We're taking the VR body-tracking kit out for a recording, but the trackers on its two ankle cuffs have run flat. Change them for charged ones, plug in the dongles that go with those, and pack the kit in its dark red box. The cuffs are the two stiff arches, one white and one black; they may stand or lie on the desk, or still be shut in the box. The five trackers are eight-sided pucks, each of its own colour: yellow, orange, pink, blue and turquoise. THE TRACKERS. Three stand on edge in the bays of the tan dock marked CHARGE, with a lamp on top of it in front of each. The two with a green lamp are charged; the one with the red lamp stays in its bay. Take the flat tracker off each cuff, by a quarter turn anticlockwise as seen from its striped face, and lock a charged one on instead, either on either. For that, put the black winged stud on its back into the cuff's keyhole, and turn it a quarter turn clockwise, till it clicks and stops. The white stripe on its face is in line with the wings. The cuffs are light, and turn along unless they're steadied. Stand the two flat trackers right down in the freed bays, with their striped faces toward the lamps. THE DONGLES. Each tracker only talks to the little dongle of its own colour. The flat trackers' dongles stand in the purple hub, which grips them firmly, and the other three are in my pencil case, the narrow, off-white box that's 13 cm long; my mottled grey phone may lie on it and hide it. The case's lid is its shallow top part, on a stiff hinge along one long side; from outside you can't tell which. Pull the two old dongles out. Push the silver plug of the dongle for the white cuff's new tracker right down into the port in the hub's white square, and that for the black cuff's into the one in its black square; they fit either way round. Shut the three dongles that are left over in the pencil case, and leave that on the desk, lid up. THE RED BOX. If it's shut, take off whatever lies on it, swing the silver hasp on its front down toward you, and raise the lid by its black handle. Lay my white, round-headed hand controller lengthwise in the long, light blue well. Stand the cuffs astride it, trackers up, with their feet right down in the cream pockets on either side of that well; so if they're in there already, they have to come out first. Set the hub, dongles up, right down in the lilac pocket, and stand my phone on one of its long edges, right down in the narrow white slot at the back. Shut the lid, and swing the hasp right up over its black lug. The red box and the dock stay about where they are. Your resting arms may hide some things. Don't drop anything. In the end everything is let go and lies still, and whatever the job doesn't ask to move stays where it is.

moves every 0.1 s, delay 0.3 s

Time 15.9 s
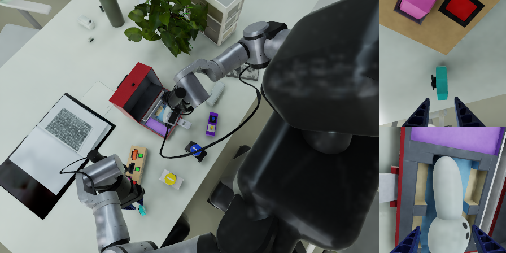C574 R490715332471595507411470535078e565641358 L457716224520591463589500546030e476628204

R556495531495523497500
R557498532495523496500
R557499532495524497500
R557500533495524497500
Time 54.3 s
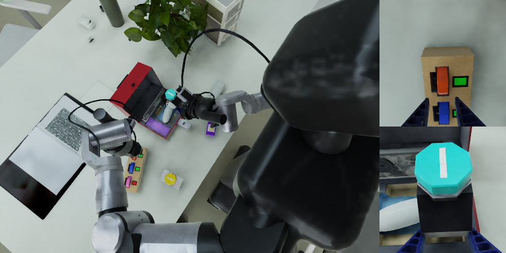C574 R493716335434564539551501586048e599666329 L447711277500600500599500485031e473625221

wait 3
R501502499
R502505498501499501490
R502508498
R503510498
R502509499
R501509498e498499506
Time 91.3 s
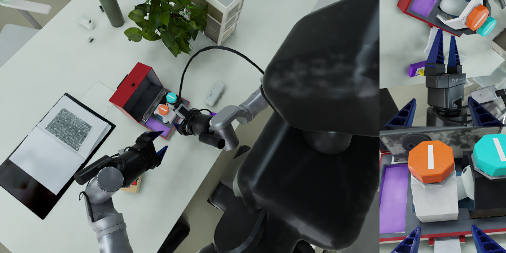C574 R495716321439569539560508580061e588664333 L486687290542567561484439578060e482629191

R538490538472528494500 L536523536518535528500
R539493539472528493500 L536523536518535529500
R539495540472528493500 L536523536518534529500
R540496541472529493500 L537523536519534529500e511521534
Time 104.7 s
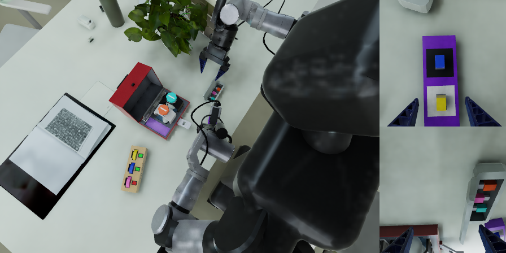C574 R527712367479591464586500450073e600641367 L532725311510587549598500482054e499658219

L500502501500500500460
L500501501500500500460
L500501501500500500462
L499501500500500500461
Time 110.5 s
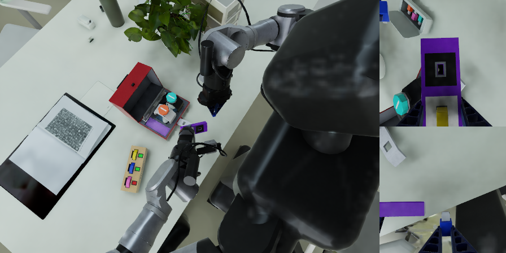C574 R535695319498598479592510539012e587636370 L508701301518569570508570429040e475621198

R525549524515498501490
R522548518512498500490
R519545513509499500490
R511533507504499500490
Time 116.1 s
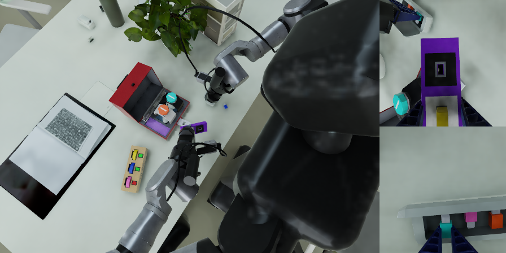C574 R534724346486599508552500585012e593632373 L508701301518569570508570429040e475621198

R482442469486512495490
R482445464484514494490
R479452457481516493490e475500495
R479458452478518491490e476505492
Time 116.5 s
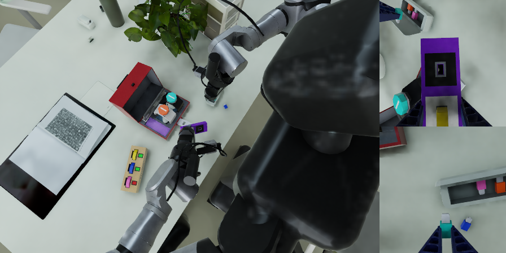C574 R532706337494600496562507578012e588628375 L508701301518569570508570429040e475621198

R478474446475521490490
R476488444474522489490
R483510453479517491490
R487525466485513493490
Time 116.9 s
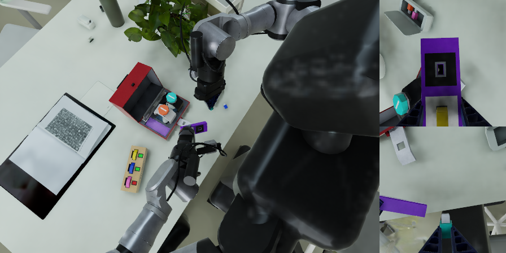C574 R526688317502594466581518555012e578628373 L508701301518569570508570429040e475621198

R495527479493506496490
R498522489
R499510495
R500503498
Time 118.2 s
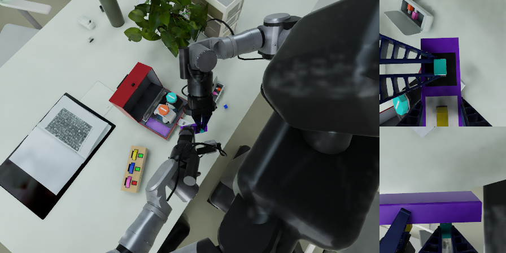C574 R518698299502581441594519529012e576641364 L508701301518569570508570429040e475621198

R498502503
R498503503
R498502503
R499502502
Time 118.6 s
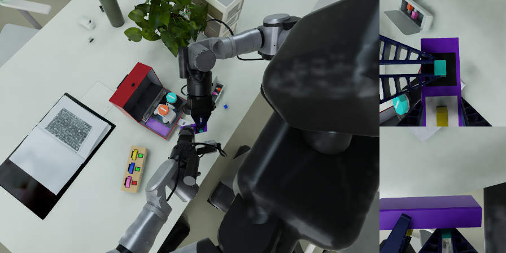C574 R518699299502580440594519529012e576641364 L508701301517569570508570429040e475621198

R499502502
R499501502
R499501502
R499501502
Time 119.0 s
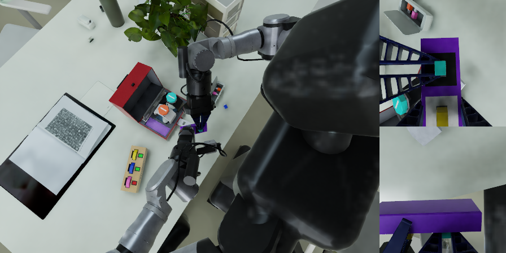C574 R518699300502580440594519529012e575641364 L508701301517569570508570429040e475621198

R499501502
R499501502
R499501502
R499501502
R499501502
R499501503500500500514
R499501503500500500506
R499500502
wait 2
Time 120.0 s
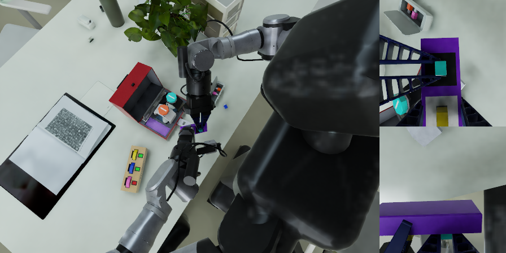C574 R518700300503580440594519529017e575641364 L508701301518569570508570429040e475621198

hold
R499491508
R499482515
R498474533 L503506500496492495490
R498471547 L507512501493484489490
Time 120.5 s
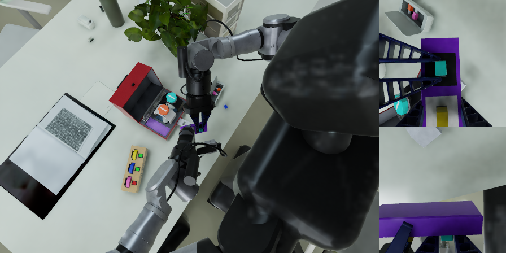C574 R517699301503580440594519529018e575640364 L509701301518569570508570429040e475621198

R495472553 L515520503488474481490
R496474550 L518527503483466475490
R497482535 L520528504483464474490
R498489521 L518529504483463475490
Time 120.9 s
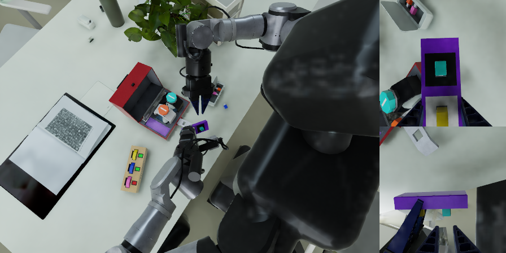C574 R516688319503580440594519530018e576633369 L511706302514574566536558427040e478629201

R500494508 L518529503483465475490
R500497502e499489505 L516528503484468477490
Re499489505 L507525502490479486490
L502523500495491494490e515515502
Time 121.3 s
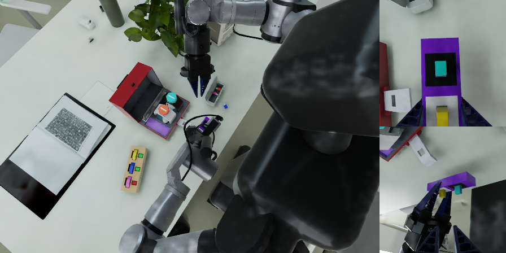C574 R515682329502580440594519529018e575628372 L521717303514584553586516452040e485643209

L500514499498496498490e509509499
L500504499
hold
hold
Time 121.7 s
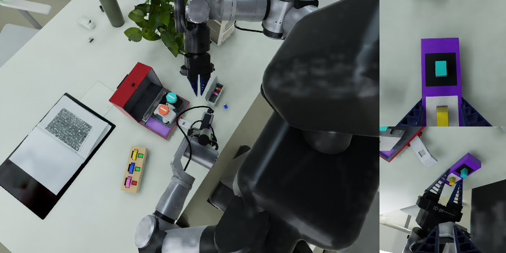C574 R515682330502580440594519529018e575625373 L523726304515587548595500470040e490650212

hold
hold
hold
hold
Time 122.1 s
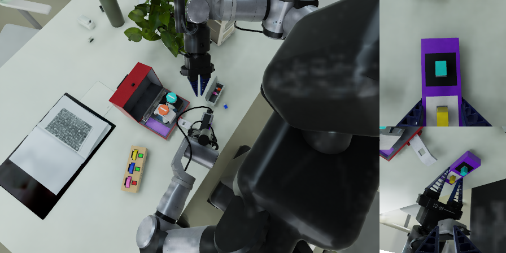C574 R515682329502580440594519529018e575625373 L523726304515587548595500470040e491651212

L500503500
L500504500
L500506500501501499490
L500507501
L499506499
hold
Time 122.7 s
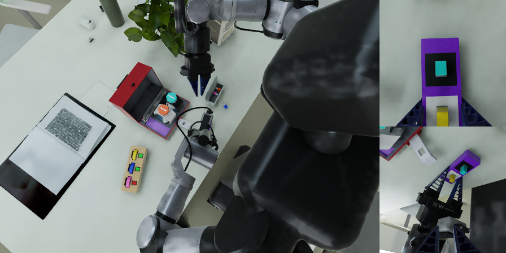C574 R515682329502580440594519529018e575625373 L523727304515586548595500470040e491651212

hold
hold
L500500500500500500517
L500500500500500500517
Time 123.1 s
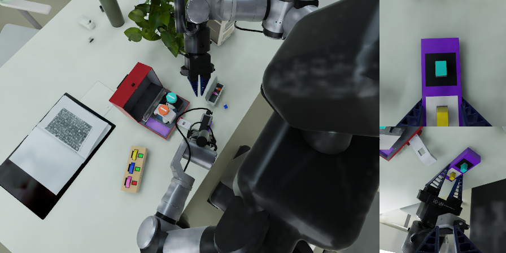C574 R515682329502580440594519529018e575625373 L523728304516586549595500469040e491651211

L498497495505500499515
L496494490509500497500
L494497481513499495500
L493499478517499494500
L494506480511499496500
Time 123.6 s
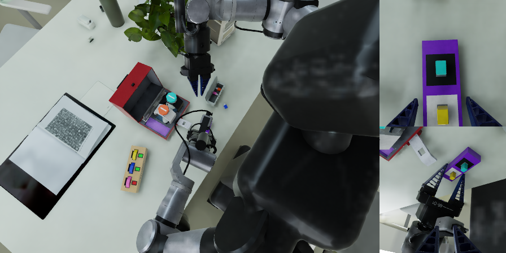C574 R515682329502580440594519529018e575625373 L523727303517583553595500469056e491650207

L496509488504500498500
L499505496502500499460
L498503498500500500460
L499501499500500500460
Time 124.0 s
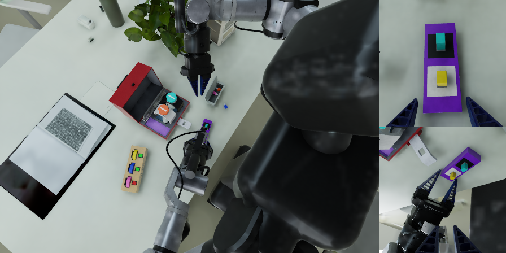C574 R515682329502580440594519529018e575625373 L521727296522569568595500469056e493646193

L499501499500500500461
L499501499499500500461
L499501499499500500461
hold
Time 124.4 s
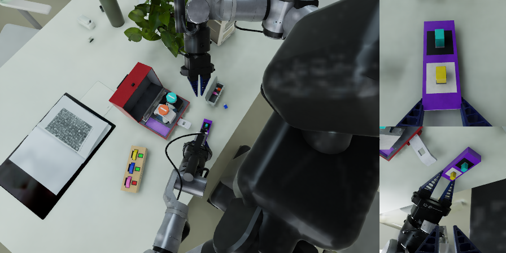C574 R515682329502580440594519529018e575625373 L520728296522569569595500469040e492645193

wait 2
R501502493502495507500 L499491499
R501504485504490515500 L499482499499499499490
R505506473507482526500 L499471500491493490490
R506507464509477535500 L499466499483487481490
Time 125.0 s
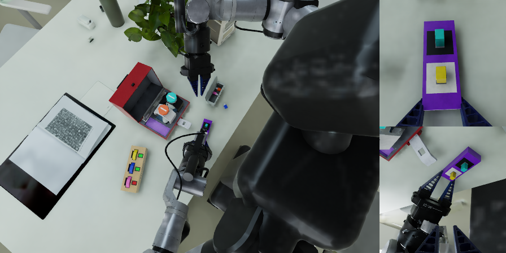C574 R515682328500581441592523532018e578626374 L520728295522570568595499469040e491644193

R508507458509474538500 L495461500479485477490
R509507457509474538500 L495461497476483474490
R509507459508476535500 L493461498476482475490
R509507460508477532500 L492463498476482475490
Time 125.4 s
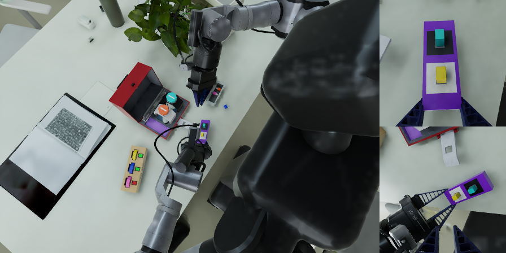C574 R516686316478583448558554561018e589629374 L520716292532578554594468490040e484637196

R503512468505486520500 L492466498478484477490
R498516475501494509500e504523485 L492470499480485480490e495497513
R497510487500497504500e501515490 L495479500486490486490e499501509
R501504496 L497487502493494491490
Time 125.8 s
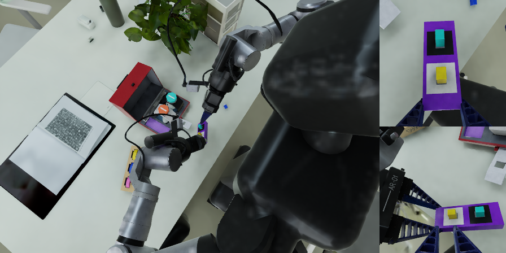C574 R518689301458574447509561578018e600635372 L519701289552578535572438531040e477630203

L499494502497497496490
L500497502
L501498502
L501498502
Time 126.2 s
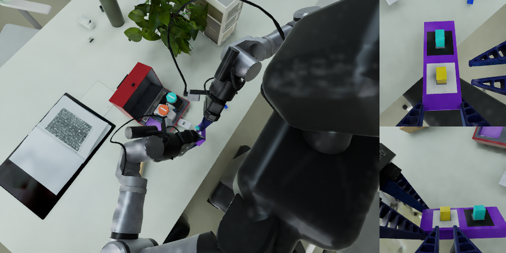C574 R517692298457572446505562579018e601639369 L518695288560574530558434547040e476629206

L500498502
L501498502
L501499501
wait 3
R496506495
R493512490499499500500
R494513489
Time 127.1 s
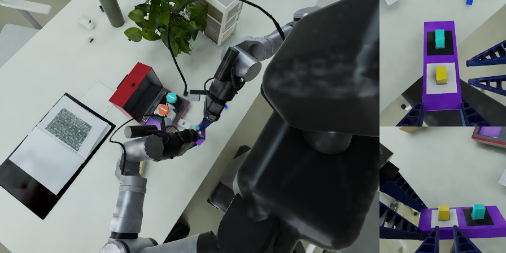C574 R517692298457572446505562579018e600640369 L518695289560574530558434548040e476629206

R494511492
R497505495500499500482
R499501498500500500482
R499500500500500500488
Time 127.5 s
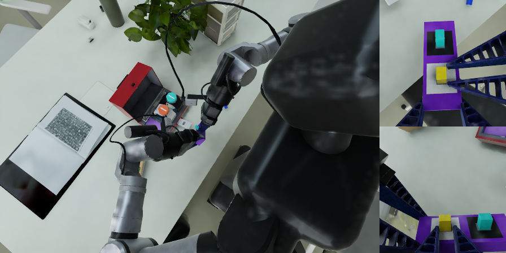C574 R514697294457572445505562578018e598643367 L518695289560574530558434547040e476629206

R500500500500500500488
R500500500500500500488
hold
R498499501
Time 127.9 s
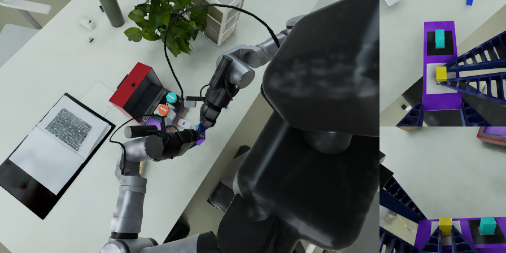C574 R514697294457572445505563578012e597643366 L518695289560574531558434547040e476629206

R496498502
R493496503
R490495505
R491495505
R494497504
R497499502
hold
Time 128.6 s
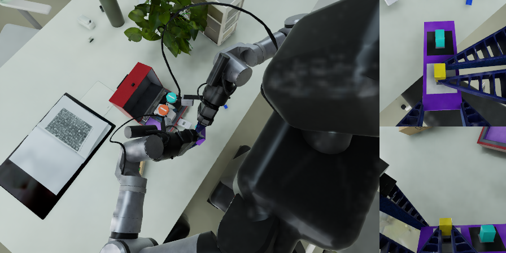C574 R511695295457572445505563578012e595643366 L518695289560574531558434547040e476629206

hold
hold
R504496510503501496490
R508492520505502492490
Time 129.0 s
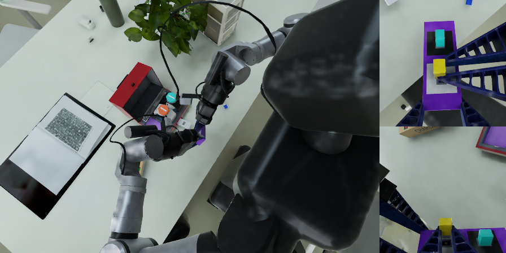C574 R510695295457572445505563578012e594642367 L518695289560574531558434547040e476629206

R514492538510504486490
R521496552514506480490
R521504557515507479490
R521514557514507479490
R523523554514507479490
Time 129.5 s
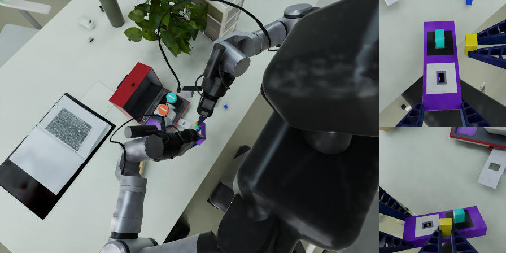C574 R516693307469584455519552583012e591636371 L518695289560574531558434547040e476629206

R522527553514507480490e485498498
R520535547512506481490e485505495
R519540542511506482490
R515539532508505487490
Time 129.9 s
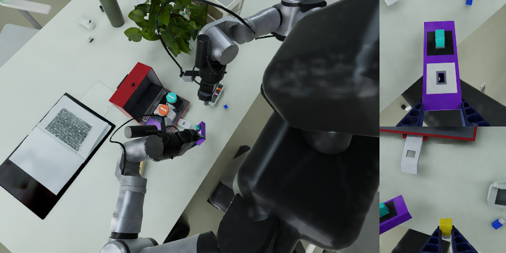C574 R525700330493597476539524589012e584630374 L518695289560574531558434547040e476629206

R511536522505503491490
R506527511503502495490
R503520503
R501510500
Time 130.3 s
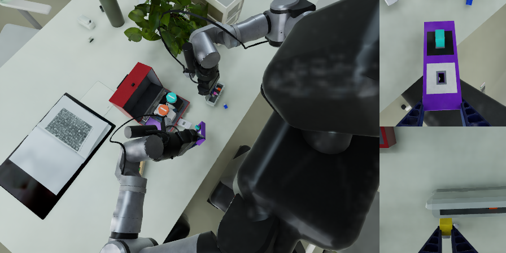C574 R531715346513599490548503588012e578633371 L518695289560574531558434547040e476629206

R503504499
hold
hold
hold
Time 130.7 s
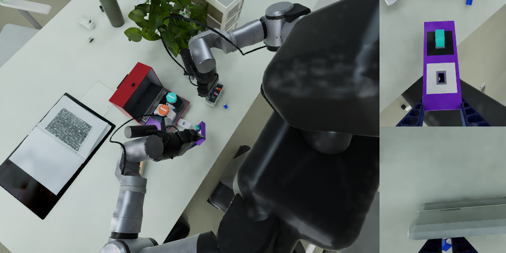C574 R532722347515598492549500587012e577635369 L518695289560574531558434547040e476629206

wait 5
R501503499500498501490
R503505499500495501490
R504506499500496500490
R502507501500498500490
R501508500
R501509500
